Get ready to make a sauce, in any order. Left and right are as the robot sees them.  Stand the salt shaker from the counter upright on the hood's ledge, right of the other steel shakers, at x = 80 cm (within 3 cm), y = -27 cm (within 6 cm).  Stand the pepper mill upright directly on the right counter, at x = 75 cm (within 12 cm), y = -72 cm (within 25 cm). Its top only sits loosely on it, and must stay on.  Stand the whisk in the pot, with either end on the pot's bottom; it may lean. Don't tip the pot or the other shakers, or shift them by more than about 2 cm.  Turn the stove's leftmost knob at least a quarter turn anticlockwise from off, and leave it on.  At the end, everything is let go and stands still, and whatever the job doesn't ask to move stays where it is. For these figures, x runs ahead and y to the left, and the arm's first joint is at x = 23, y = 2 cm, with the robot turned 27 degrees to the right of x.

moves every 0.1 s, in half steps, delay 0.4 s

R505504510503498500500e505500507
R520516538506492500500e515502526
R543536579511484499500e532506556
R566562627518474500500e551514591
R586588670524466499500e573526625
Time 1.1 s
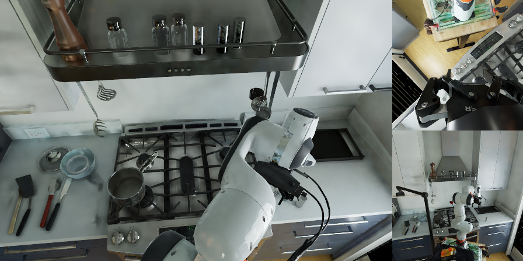C549 R557705348486596475420504560088e495628270

R604616701527460499500e590544650
R620642717531456497500e606564666
R593606660521468500500e583556625
R595618660523466498500e585572625
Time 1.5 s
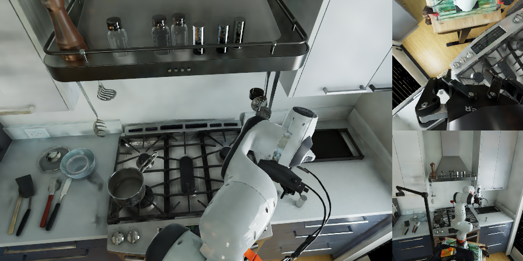C549 R562711358490598481416501553088e498629276

R598630669527462496500e588588622
R604650683534458494500e594608624
R601670678535460493500e596624621
R595674657531464492500e594632609
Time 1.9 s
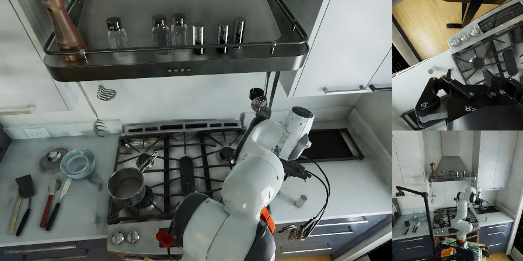C549 R575730385494600492407498536088e510635295

R583656631528468492500e582626588
R568622602524476494500e565608566
R552576575520482496500e546580542
R534530550513490498500e529548522
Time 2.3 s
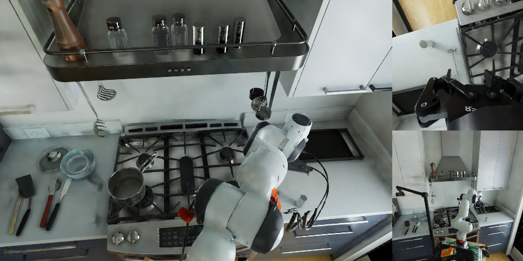C549 R588753408499600506401498517088e521648312

R521500534508494499500
R513486524507496501500
R509486518507496501500
R507490511504496501500
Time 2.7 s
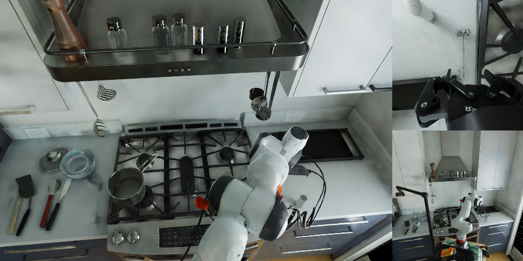C549 R596774420501599515400500505088e529662322

R504494508
R505496507
R502500504
hold
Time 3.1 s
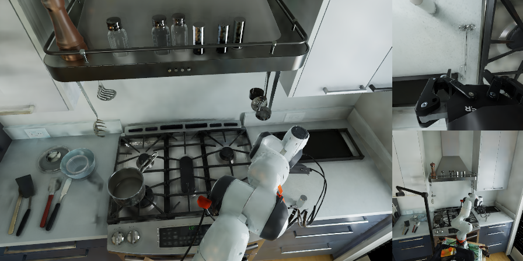C549 R598773423502599517400501504088e530664323

hold
hold
hold
hold
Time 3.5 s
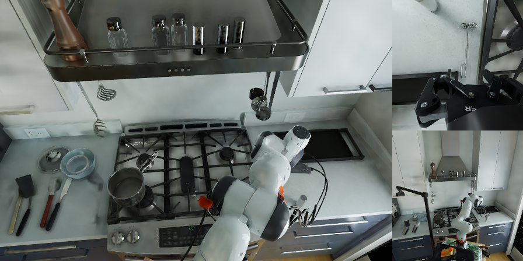C549 R598772424501598518400501503088e531665322

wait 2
R498516514500500500487
R498534530499498502487
R497552544499496502477
R499564554497494500486
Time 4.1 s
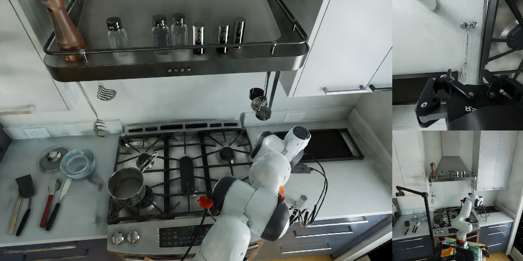C549 R598773424501598518400501503088e531665323

R502568557497494497475
R502568559497492497484
R505548544497494497490
R507544535498494496492
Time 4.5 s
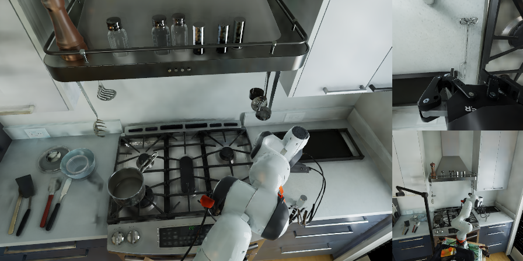C549 R597777427500598518400499502071e532669325

R509540529497496495493
R508540525497496495493
R506530518497496495500
R505528512497498495500
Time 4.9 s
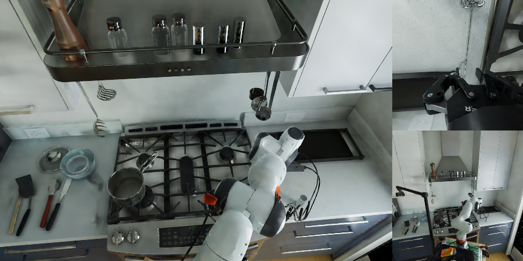C549 R596786434498598518400498499050e534680330

R505524507497498495500
R505522504497498495500
R505520504497498495500
R505520504497498495500
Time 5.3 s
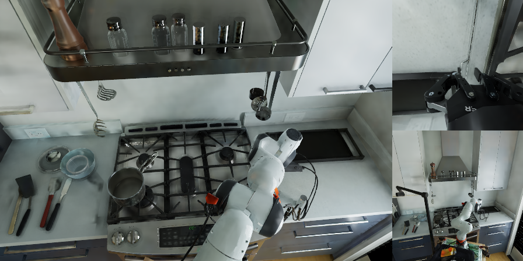C549 R597791437498598518400498498043e535686332

R505520504497498495500
R503520503497498495500
R503518503497498495500
R503512503497498495500
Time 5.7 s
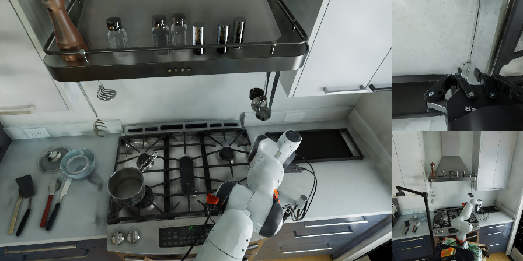C549 R597795437498598518400498498043e535689332

R505506504498498493500
R503502503498498493500
R503500503498498493500
R503500503498498493500
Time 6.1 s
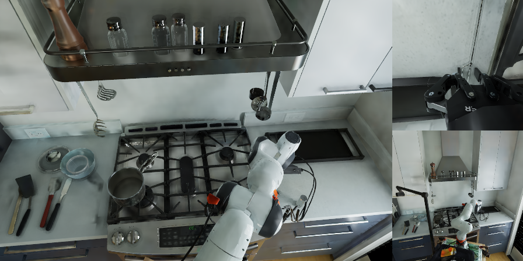C549 R597797437497598518400498498043e536691333

R503500503497498495500
R503502503
R504502501
R504502498
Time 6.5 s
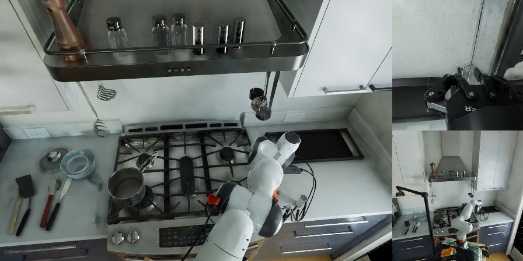C549 R597798438498598517400498497043e536691333

R505502497
R504502498
hold
hold
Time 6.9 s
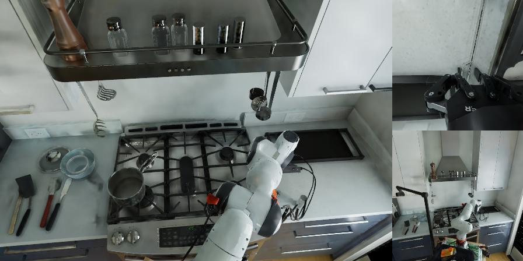C549 R597798438499599517400500496043e535692333

hold
hold
hold
hold
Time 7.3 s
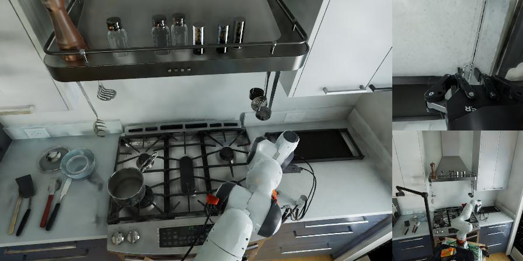C549 R598798438500599516400500497043e535692333

hold
R500498497500500500460
R498498499500500500460
R498498499500500500460
R498498499500500500469
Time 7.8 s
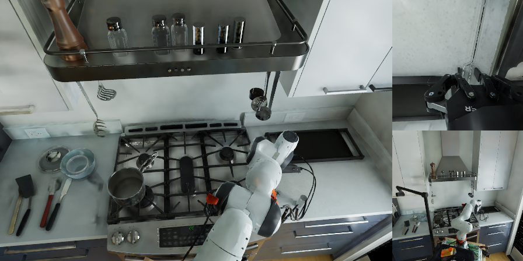C549 R598798438500599516400501497043e535692334

R498498499500500500477
R498498499500500500478
R498498499500500500478
hold
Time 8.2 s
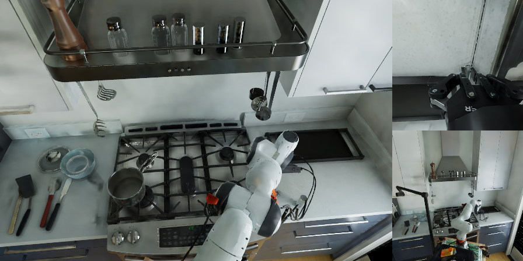C549 R598798438500599516400501497023e535692334

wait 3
R498470499
R498442499
R495414490
R490396481
R478390455
R469392432
R455394407
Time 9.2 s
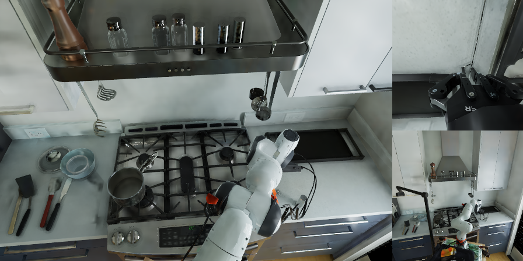C549 R598794439501599517400501497023e535690333

R448396391
R442396383
R442398380
R442398380
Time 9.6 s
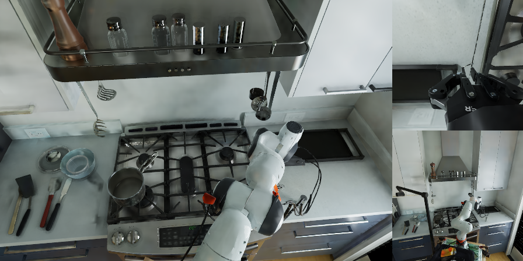C549 R597779437501598517400502497023e533678330

R441400381
R453430413504496501490
R465460442504494501490
R476486469504494501490
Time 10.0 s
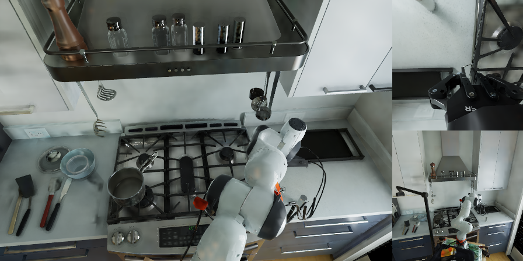C549 R592763424501599515400501498023e527659320

R488502487506494502490
R493506496507494501490
R496504502507494501490
R496498502506496500490
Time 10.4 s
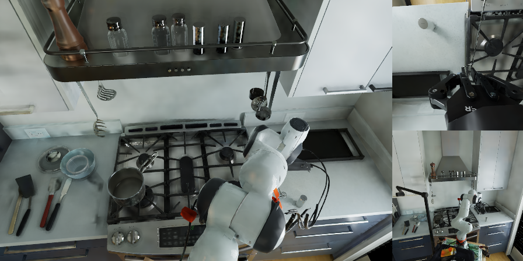C549 R587752412501599514400501499023e521647311

R496494502
R496492502
R496494502
R497498503
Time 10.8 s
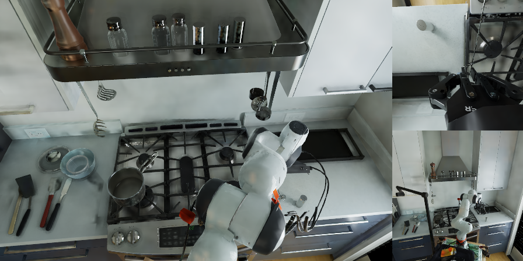C549 R586753410500599515400501498023e520646309

hold
hold
hold
hold
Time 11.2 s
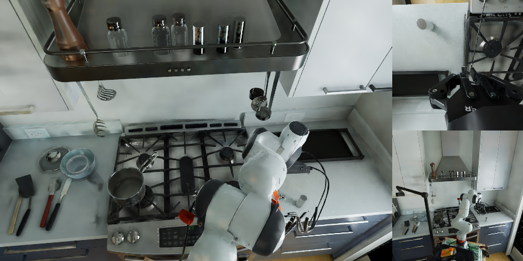C549 R585752410500599517400501497023e520645309

hold
R500502503e503502503
R493502505e500502503
R485500508497502500490e497500503
R475500511496504499490e493498502
R463498513494506498490e487496502
R451496514491508495490e483494501
R440492515491510492490e477490499
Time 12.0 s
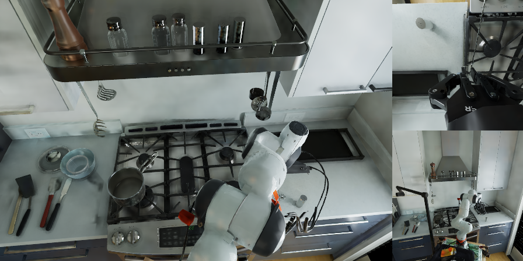C549 R584752411500599517400501497023e520645308

R430488514489512491490e471486497
R422484515489514488490e467484496
R416482513489514485490e464482493
R410480513490516484490e461480490
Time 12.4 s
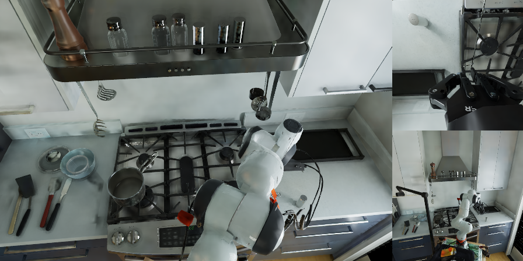C549 R579752414500599516400500498023e519645309

R404478511491516482490e458480488
R400476510493516481490e456478487
R399474508497518479490e455478485
R394472507498518477490e453478481
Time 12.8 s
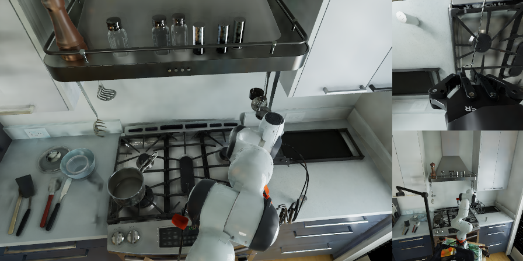C549 R567751418505599513400505502023e515643309

R393468506502520476490e453476478
R391466505505520473490e453478478
R390464503508518472490e453478476
R388462502513518472490e452478473
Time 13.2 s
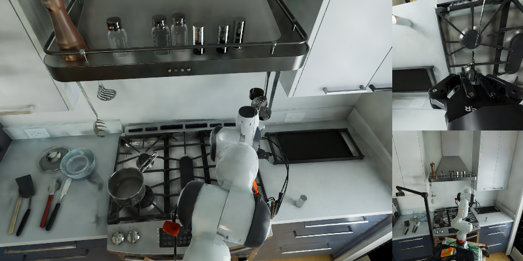C549 R550749423513599510401512508023e510641308

R387460501518518473490e452478470
R386456498520518473490e453478468
R386454498525516474490e453478466
R385450497529516475490e454480464
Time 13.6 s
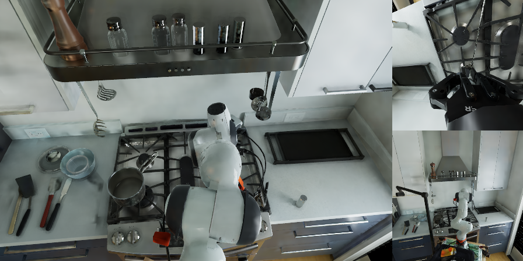C549 R531745426524596513404523515023e503639306

R386448495534514476490e457480461
R386448492537514479490e458480459
R388446489540512481490e460482458
R390444488541510485490e462482458
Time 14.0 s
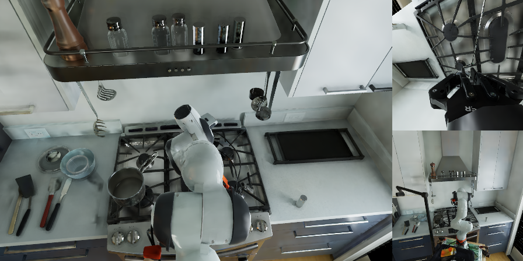C549 R511740428536591521408531523023e497636303

R390442485544508488490e464484456
R391442483545506491490e467484456
R392442482546504495490e469486456
R396442480547502498490e472488455
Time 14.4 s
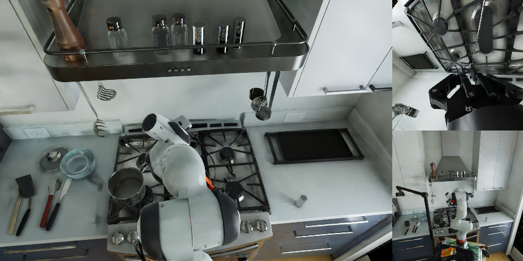C549 R489734429544583535411533531023e491634299

R400444478545502499490e475488458
R403444478544500503490e478490458
R407446476543498505490e480490459
R413446476540498505490e481492460
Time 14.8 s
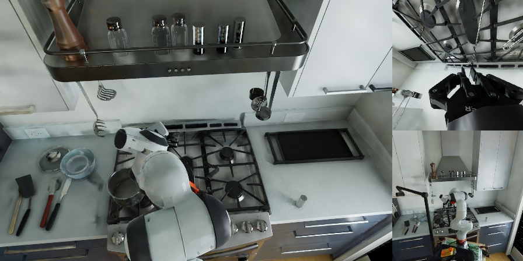C549 R469728426545573552412528537023e486632294

R420448477539498507490e483492462
R429450476536498507490e486494464
R439452479533498507490e487494466
R452454483530498507490e487494468
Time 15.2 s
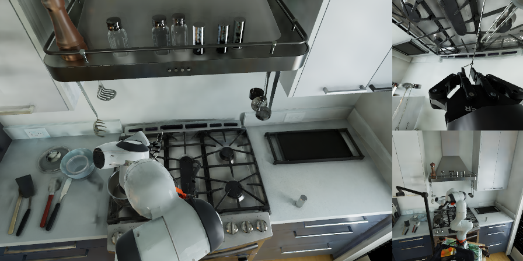C549 R451722423541562566410518539023e482631289

R463458487528498508490e491496471
R474460491523500507490e492496475
R483464496520500507490e496496480
R492466501517502504490e497498485
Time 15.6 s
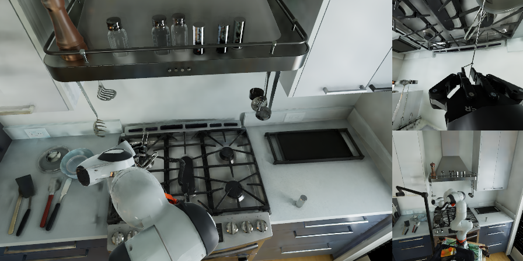C549 R436719418535554576407509536023e480630285

R499470504514502502490e499498489
R502472507512502502490
R505474510512502502490
R505474510512504502490
